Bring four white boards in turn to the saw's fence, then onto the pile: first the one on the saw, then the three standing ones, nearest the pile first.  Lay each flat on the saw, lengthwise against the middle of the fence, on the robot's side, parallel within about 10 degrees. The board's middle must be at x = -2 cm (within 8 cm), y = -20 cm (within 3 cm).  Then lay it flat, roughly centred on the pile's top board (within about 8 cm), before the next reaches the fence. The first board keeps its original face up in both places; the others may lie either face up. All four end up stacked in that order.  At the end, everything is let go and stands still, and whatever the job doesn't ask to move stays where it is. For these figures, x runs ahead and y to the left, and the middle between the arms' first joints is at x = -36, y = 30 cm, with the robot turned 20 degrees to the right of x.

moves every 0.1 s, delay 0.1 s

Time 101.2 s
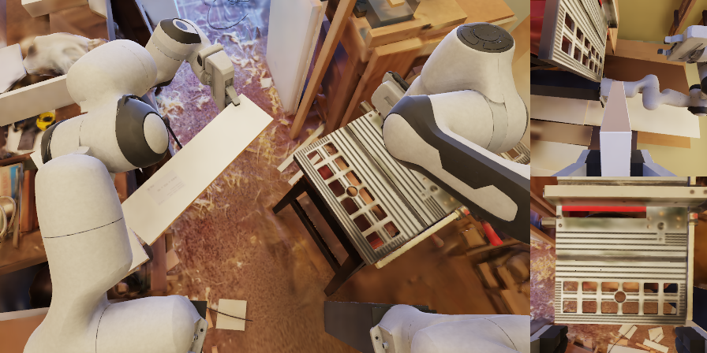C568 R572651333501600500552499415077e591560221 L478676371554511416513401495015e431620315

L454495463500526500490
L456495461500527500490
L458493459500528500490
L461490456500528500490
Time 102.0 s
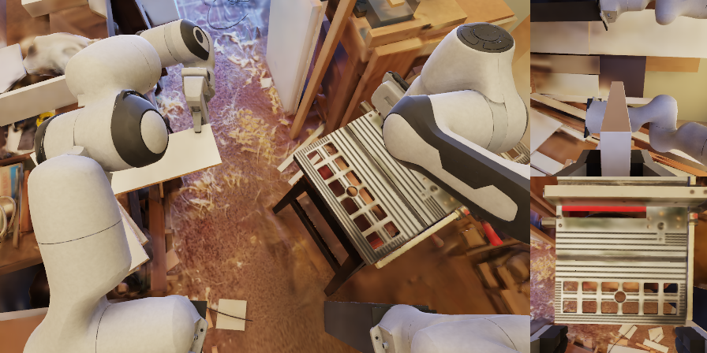C568 R572651333501600500552499415077e591560221 L454678351502513401507401487015e433612313

L461491444499528501490
L461493442498528501490
L461495440498528501490
L462496439497528501490
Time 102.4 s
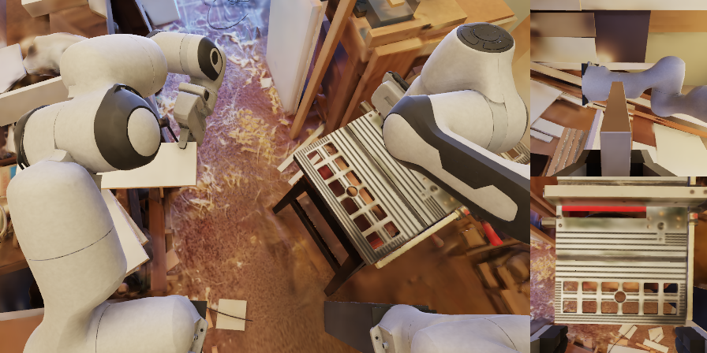C568 R572651333501600500552499415077e591560221 L445678339474511404504401487015e434601308

L462497438497528501490
L463498437496529502490
L463498437496529502490
L464498438496529502490
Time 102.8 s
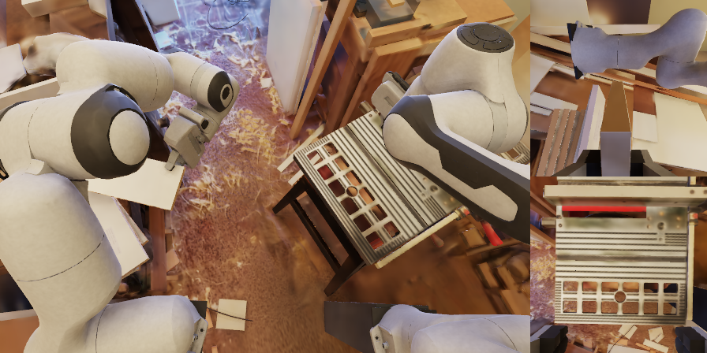C568 R572651333501600500552499415077e591560221 L437681325449508414502401490015e435592301

L464498439496529502490
L463498441496528502490
L463498443496528502490
L463499447496525502490
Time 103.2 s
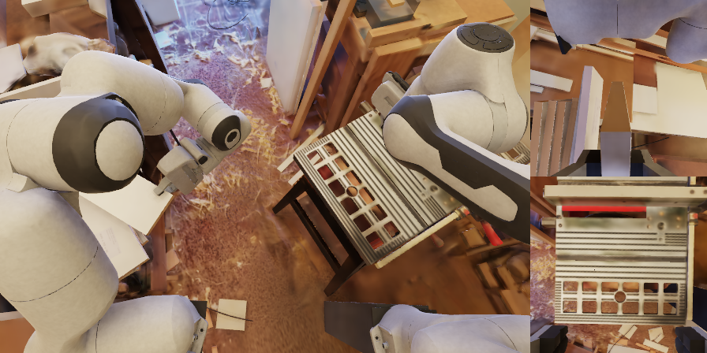C568 R572651333501600500552499415077e591560221 L431685311427504431501400493015e437584295

L464500450496523501490
L465502458497518501490
L467505464497514502490
L469507472498510502490
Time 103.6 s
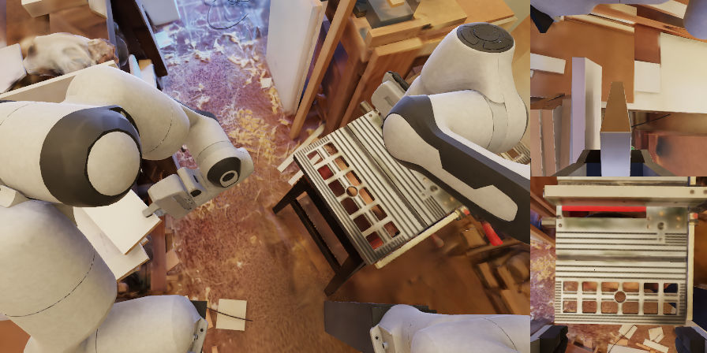C568 R572651333501600500552499415077e591560221 L424689299414502449500400497015e438580291

L471510477499507502490
L475511482499504502490
L478513485
L482512487
